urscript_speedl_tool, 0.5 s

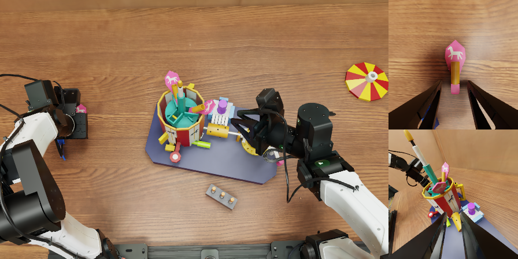R 102 715 278, -78 36 51, 61 28 74, 25. L -330 868 312, -3 95 31, 100 2 4, 46. Camera 886, 0 94 33, 100 0 0

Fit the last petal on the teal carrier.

speedl(in_tool([0.000, 0.000, 0.000, 0.00, 0.00, 0.00]), a=5) # right
rq_move(185) # right
speedl(in_tool([0.000, 0.001, 0.002, 0.01, 0.00, 0.00]), a=5) # left
rq_move(255) # left
